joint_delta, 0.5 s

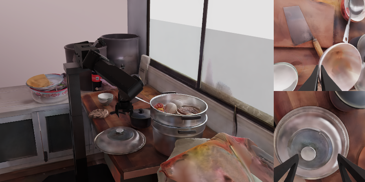R joints -56 70 115 -133 -42 -8 45, 179 -222 172, 10 27 -96, 94 -33 0, 72. L joints 9 -68 -30 131 87 49 -46, 316 296 249, 41 -25 -88, 6 -95 30, 5. Camera -326 -1710 923, 35 87 -34, 93 -37 0

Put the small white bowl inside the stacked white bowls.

R577538520533605533441501 L264382626457626381671495
